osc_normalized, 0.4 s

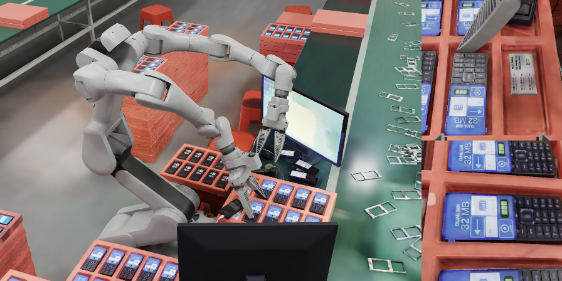R 616 -144 93, 52 -13 -84, -9 -99 10, 119. L 598 63 175, -4 -50 -86, -100 7 0, 64. Camera 884 -1409 1266, -28 78 -56, 94 34 0

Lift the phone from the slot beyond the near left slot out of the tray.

[0.006, 0.012, 0.106, 0.000, 0.000, 0.000, -0.98, 0.000, 0.000, 0.000, 0.000, 0.000, 0.000, -0.07]
